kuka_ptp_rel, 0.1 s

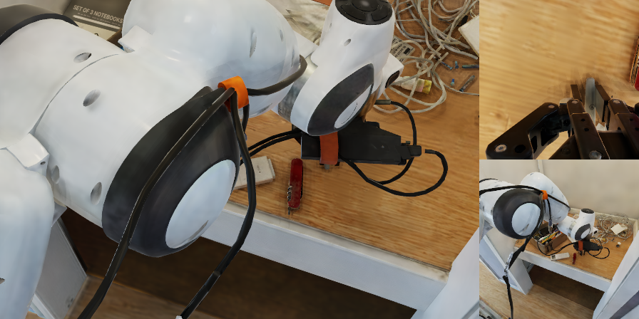R joints -13 45 -3 -98 1 144 -37, 641 -173 13, -1 0 -100, -37 93 0, 20. Camera 85 -266 930, 46 21 -86, 41 -91 0

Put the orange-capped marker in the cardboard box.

PTP_REL {A1 -0.02, A2 -0.01, A3 0.03, A4 -0.02, A5 -0.05, A6 0.02, A7 0.03}
